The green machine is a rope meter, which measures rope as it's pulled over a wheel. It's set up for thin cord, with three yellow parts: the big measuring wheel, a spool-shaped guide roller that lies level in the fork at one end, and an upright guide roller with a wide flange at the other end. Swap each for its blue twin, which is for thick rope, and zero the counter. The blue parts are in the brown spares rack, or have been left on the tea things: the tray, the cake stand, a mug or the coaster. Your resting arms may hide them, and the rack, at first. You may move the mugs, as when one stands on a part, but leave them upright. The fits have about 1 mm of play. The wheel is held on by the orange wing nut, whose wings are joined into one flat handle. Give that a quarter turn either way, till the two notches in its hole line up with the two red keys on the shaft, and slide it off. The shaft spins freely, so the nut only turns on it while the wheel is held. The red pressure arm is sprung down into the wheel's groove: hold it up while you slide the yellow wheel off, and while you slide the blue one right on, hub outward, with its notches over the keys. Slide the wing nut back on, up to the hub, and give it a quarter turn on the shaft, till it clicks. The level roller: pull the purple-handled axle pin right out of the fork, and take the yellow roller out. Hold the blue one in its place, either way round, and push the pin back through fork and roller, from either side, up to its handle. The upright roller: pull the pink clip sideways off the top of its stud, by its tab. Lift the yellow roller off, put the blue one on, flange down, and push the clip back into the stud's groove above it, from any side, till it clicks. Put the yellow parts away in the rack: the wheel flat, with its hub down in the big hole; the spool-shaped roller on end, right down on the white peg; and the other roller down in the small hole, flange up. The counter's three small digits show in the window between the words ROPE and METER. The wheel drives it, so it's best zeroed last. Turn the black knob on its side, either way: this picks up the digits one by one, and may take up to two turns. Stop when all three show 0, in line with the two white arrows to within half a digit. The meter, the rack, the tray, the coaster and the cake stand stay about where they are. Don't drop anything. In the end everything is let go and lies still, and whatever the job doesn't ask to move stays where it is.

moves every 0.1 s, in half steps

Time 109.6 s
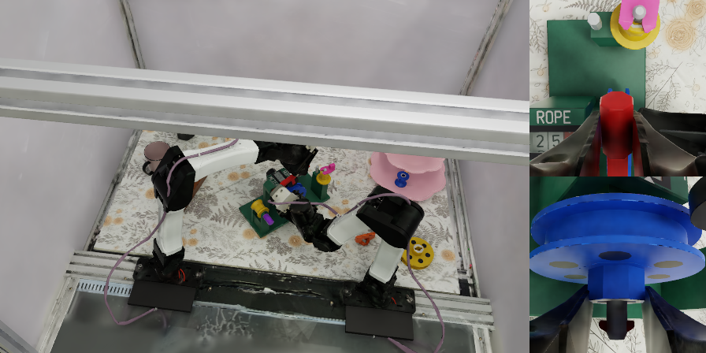C552 R520801461471535589568442545032 L527773471559571539555500416018

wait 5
L492514499491498511490
L485530496484498523490
L485538496480498531490
L485538496477498533490
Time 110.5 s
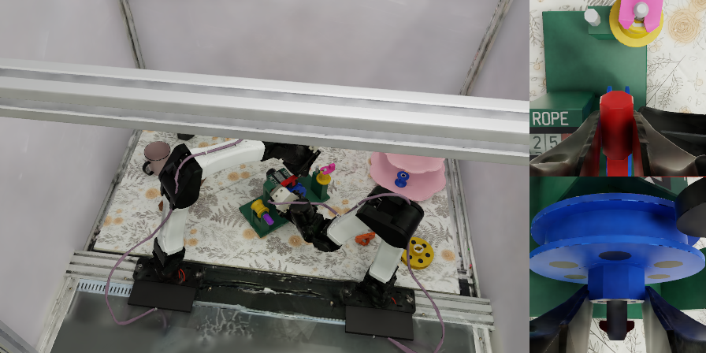C552 R520801462471535589568442545032 L528777472553577535555500416018

L491528501479498529490
L499520506483498524490
R498498501502502499526 L498508504489498515521
R498498501500502500526 L498500504494498509521
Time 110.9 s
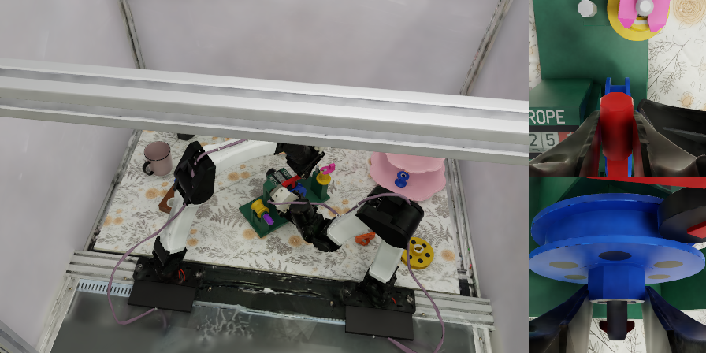C552 R519800462470533589569442544043 L529780471545585528554499416027

R498498501500500500525 L498500504498498504519
R513514494497502495500 L489494508502496506500
R510514493 L484490512505494507500
R509514491 L483488514506492505500
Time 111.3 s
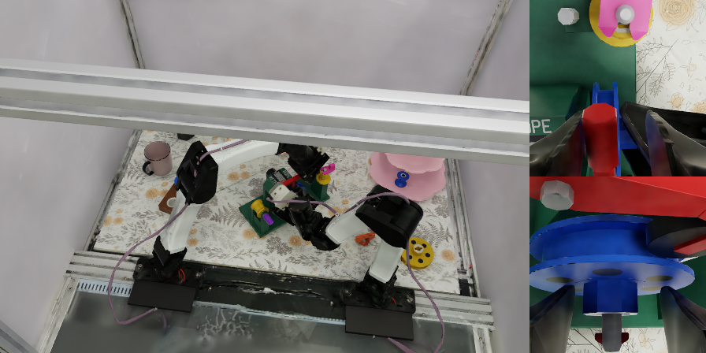C552 R519799463471532590569442543057 L531781471547585525553496415038

R510514493 L482492515505492507500
R515514482495502493500 L464476501502492510500
R521514471494502492500 L450456488501494512500
R529514455492502489500 L456448489500496507500
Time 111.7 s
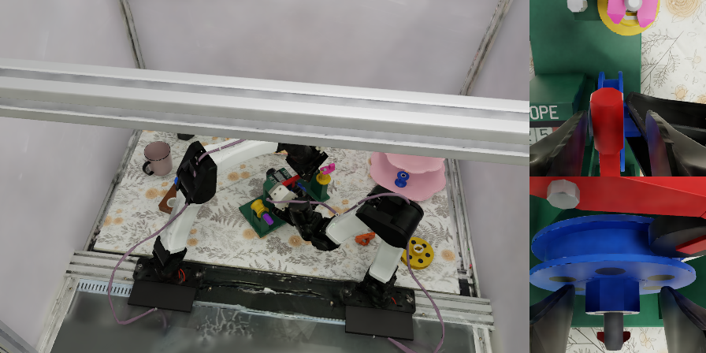C552 R518798462470532590569442544057 L528779470543587525554498416038

R539516441490502485500 L464442491
R550506436488502484500 L476442497
R559498434486500483500 L483446500505498497500
R577506436478498472500 L483454500505498497500
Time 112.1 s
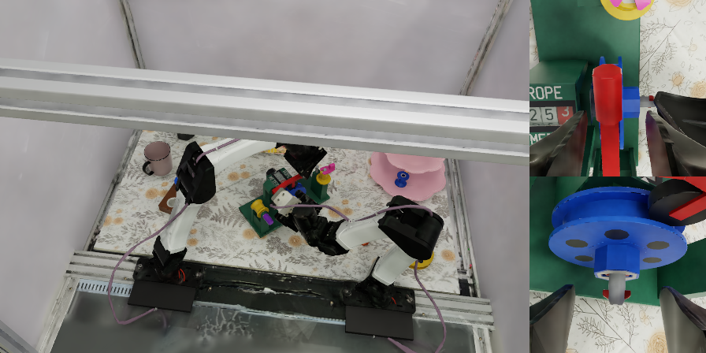C552 R520793454466533588567443548057 L527774469542587525554498416038

R591520438471496462500 L479462498
R598544438463490448500 L467468491501498502500
R597558437456486441500 L459468487498498504500
R596558438454484437500 L450472481496498505500
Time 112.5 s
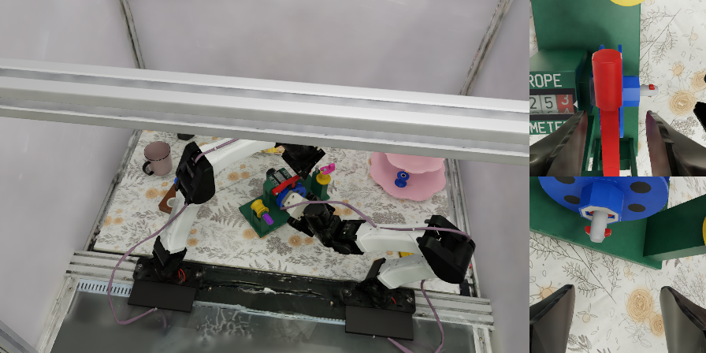C552 R530792447467547582557441557057 L524773468539589523554498416038

R591546441454482437500 L445478478496498508500
R586536445455480439500 L443482471496498508505
R586534445456478441500 L439494469492498510505
R584532446456478441500 L437504469490498514506
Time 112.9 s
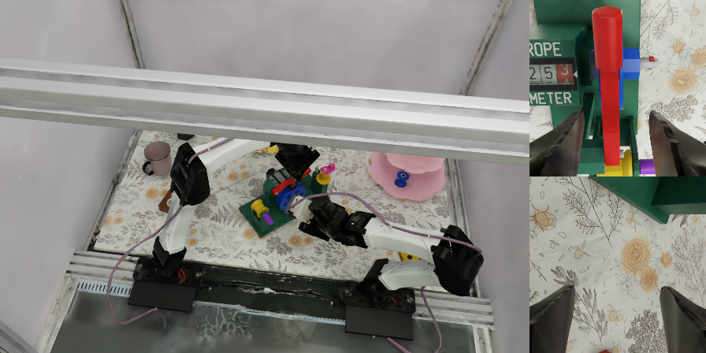C552 R539794442473566570540441570057 L519771464537591522554498416042

R584530446457476442500 L436508472490498514500
R579524449457476442493 L442510473492498513500
R579520452456476445493 L444510473491498511500
R577518456456476445490 L457514481493498507500
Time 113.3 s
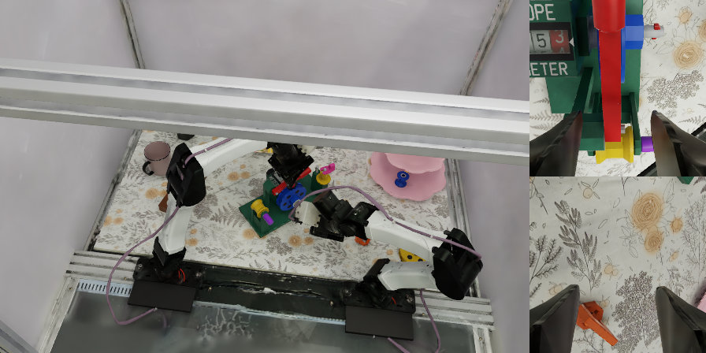C552 R548795438483580557521447582050 L513773461531593518555498416044

R577518456455476446495 L469520487496498505500
R573516458455476446492 L477518492
R573514461455474446495 L485510496
R571510465456474448492 L491496501
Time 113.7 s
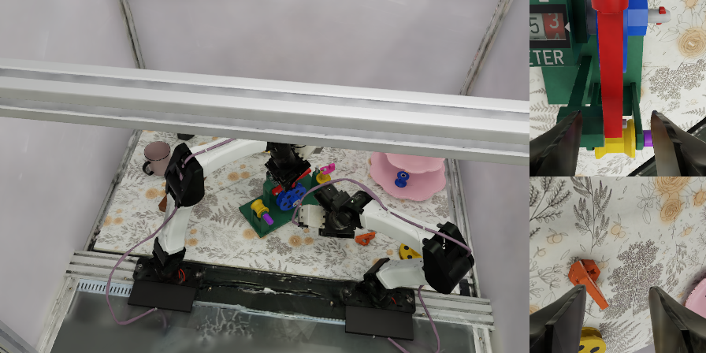C552 R555796436496591542504458591042 L511777460528595516555498417044

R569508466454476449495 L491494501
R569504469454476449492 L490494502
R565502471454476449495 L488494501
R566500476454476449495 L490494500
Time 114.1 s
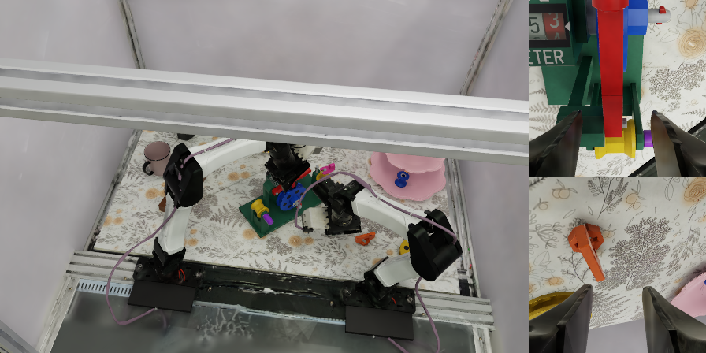C552 R561797436510596527489474596034 L510776459528595517555498417044

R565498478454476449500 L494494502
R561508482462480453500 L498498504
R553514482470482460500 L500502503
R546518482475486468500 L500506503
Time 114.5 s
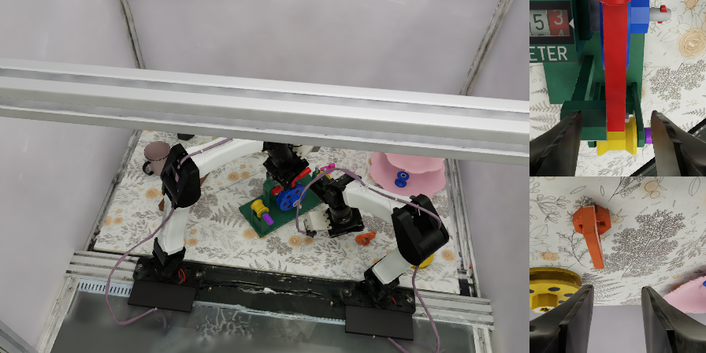C552 R565799437522596516478489597033 L510775460529594518555498417044

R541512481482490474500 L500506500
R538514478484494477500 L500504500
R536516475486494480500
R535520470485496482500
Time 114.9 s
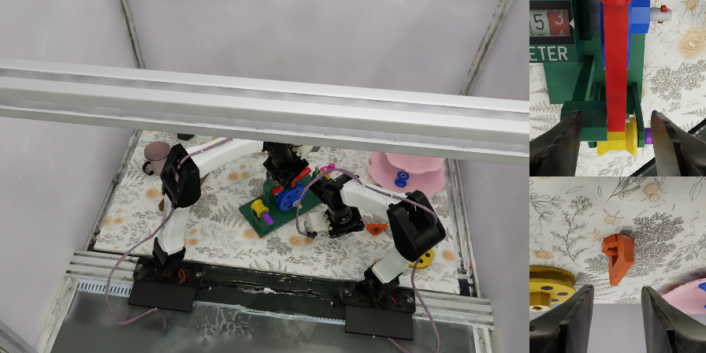C552 R565801438524596516476491597033 L510775460529594518556498417044

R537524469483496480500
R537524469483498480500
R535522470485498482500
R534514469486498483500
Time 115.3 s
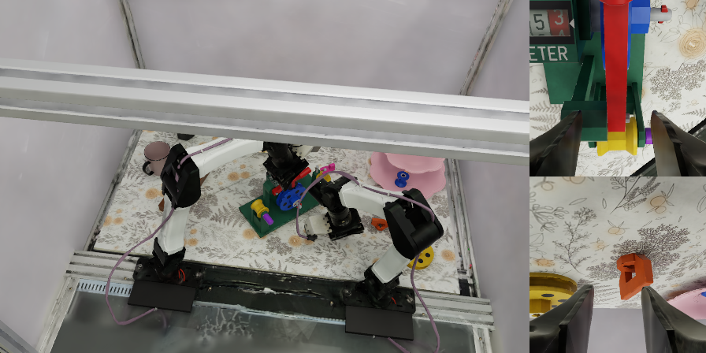C552 R565804438525596514475492597033 L510775460529594518556498417044

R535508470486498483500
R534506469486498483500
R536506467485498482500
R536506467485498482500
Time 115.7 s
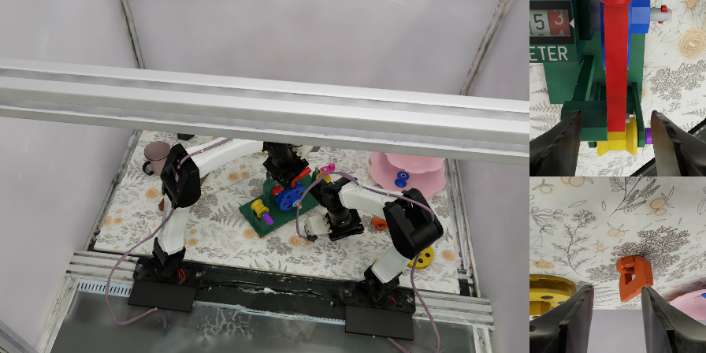C552 R566805438525596515475492596033 L510775460529594518556498417044

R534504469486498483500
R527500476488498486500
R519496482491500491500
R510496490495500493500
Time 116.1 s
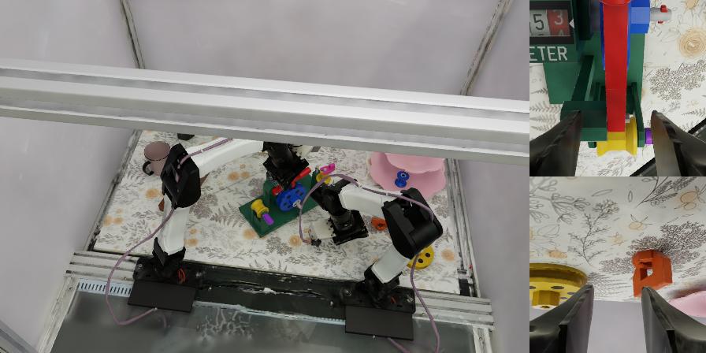C552 R569805435531595511474498597033 L510775460529594518556498417044

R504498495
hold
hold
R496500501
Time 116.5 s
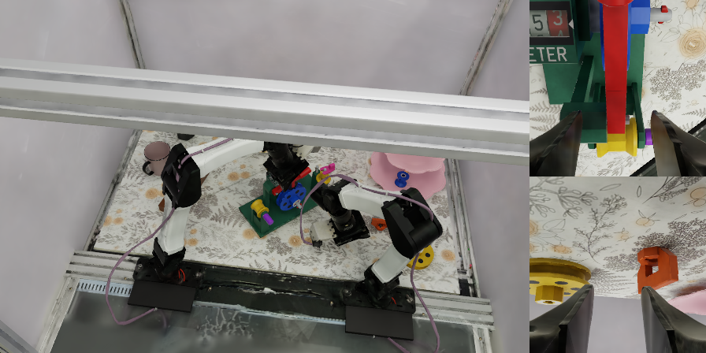C552 R570805434533594509474500597033 L510776460529594517556498417044

R497500502
hold
R512494514501506502500
R526488526500510500500
R536484541501514502500
R536480551502514503500
R532482556505512504500
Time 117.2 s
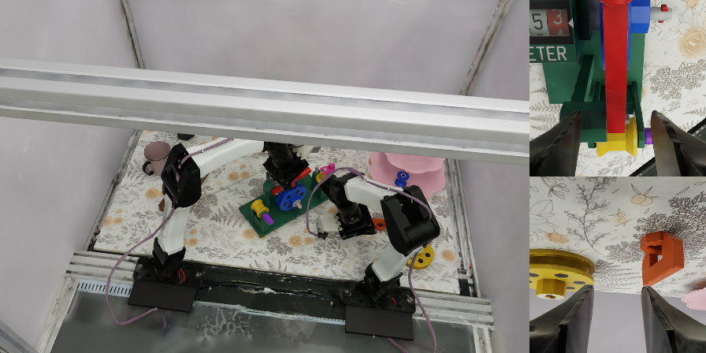C552 R576804438534594505484501599033 L510776460529594517556498417044

R531486554505510504500
R518492543504506502500
R514496541507504503500
R512498541507502503500
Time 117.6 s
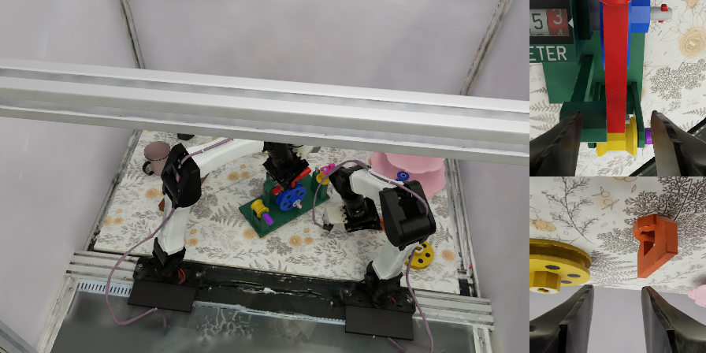C552 R581804441534594500490503599033 L510776460529594517556498417044

R513498540508504501500
R509496538510502503500
R506496537510500503500
R505496535510500503500
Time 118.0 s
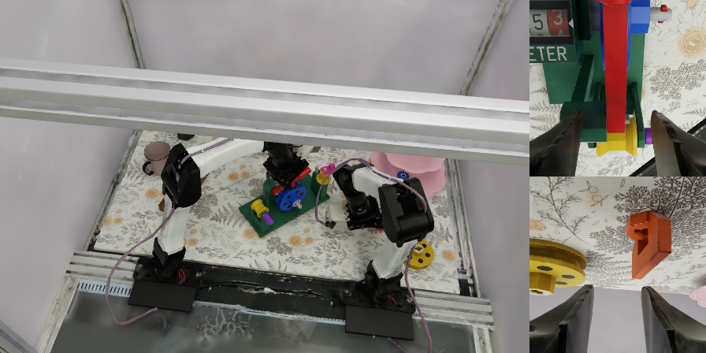C552 R583805443535594500492503600033 L510776460529594517556498417044

R508496536510502503500
R508498539508502501500
R508496539510504503500
R505494535508502501500
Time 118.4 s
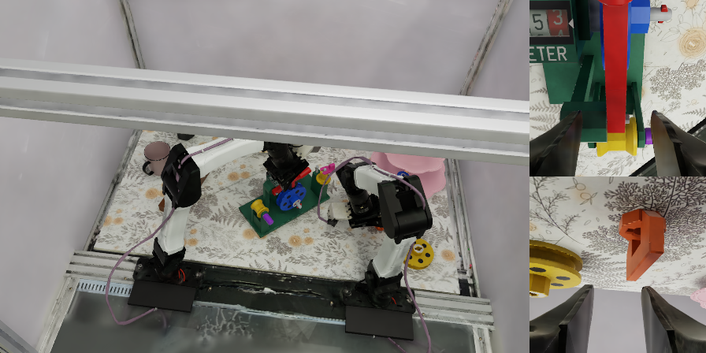C552 R585806445535594498495504600033 L510776460529594517556498417044

R502492530510500503500
R497492527510498503500
R496492525510498503500
R497490524508498501500
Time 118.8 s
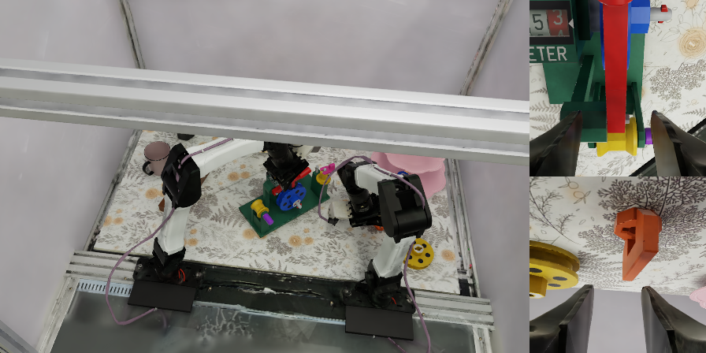C552 R586806445534594499495503600033 L510776460529594517556498417044

R497490524508498501500
R498492521507498503500
R499494516506500501500
R500498507
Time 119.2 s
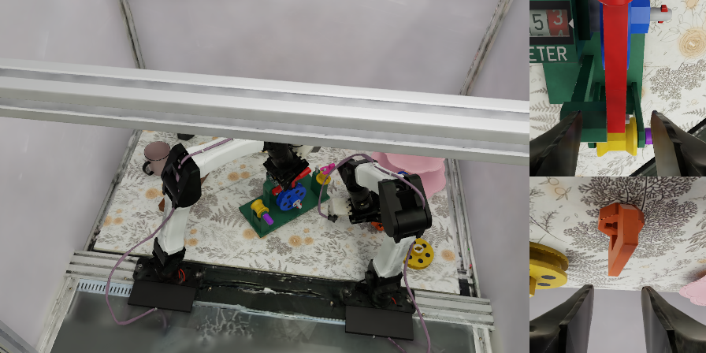C552 R585805448534594502495500600033 L510776460529594517556498417044

hold
hold
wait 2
R505516507503500500500 L507516507
R510532515506500501500 L516532513500502500500
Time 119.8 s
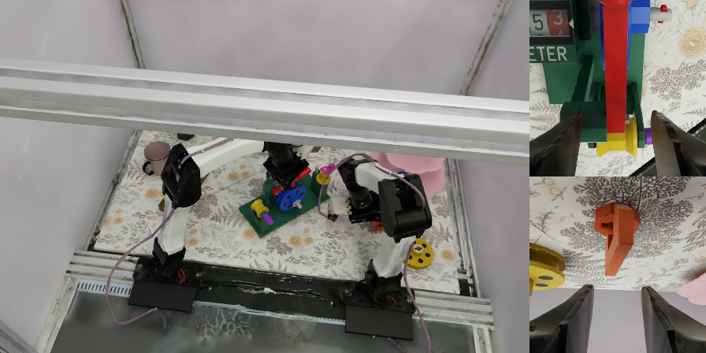C552 R585805449533594503495498600033 L510776460529594517556498417044

R515544511 L520546515
R519552499500500500500 L521556517
R516546488494500499500 L519558513
R512536486 L515560511
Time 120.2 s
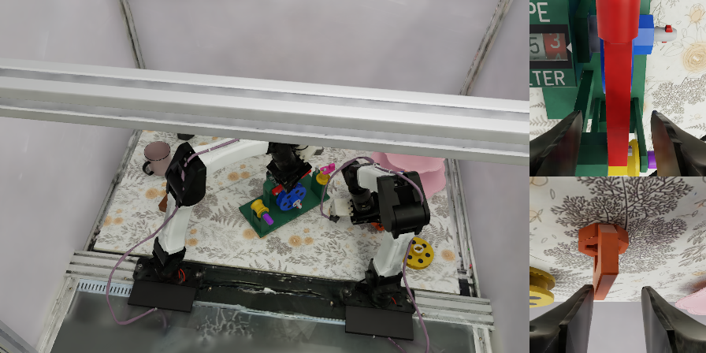C552 R588811451533594504496497600033 L512782462529594517556498417044

R510530486 L517558510
R509526481494500499500 L513560508
R506522481493500500500 L511550505500502500500
R505518482493500500500 L507542503
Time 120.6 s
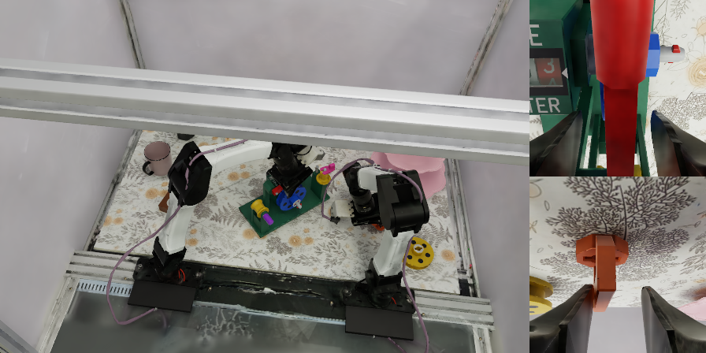C552 R588813451533594504496497600033 L514788463529594517556498417044

R505516482494500499500 L506534501498502501500
R503514483494500499500 L503534500
R503514480494500499500 L500530497
R503514480493500500500 L498528497
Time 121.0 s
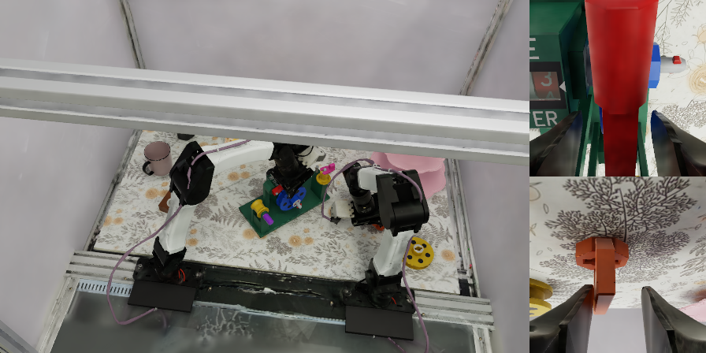C552 R589813451533594504496497600033 L515790463529594517555498417044

R502512482494500499467 L498522497
R502506489496500501467 L498520497
R501502494497500500480 L495520496
R499502496498500501492 L495520496
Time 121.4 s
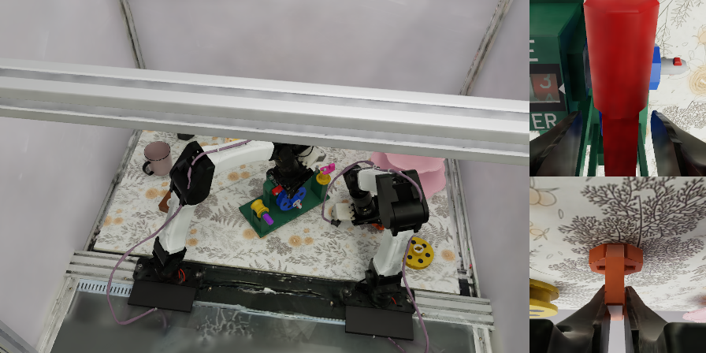C552 R589814449534594502496499600009 L515791463529594516555498417044

R499502496498500501491 L496518498
R499502496498500501491 L499510498
R499502496 L503504500
R499502496
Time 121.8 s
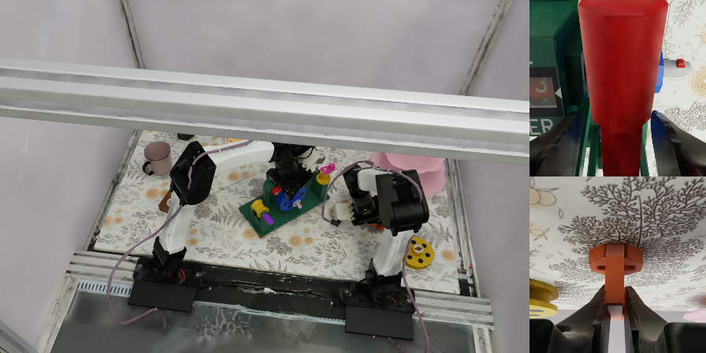C552 R589814449534594502496499600009 L514792463528595516555498417044

R499502496
hold
R499492496
R500484493
R500476493497500500491
R499476496
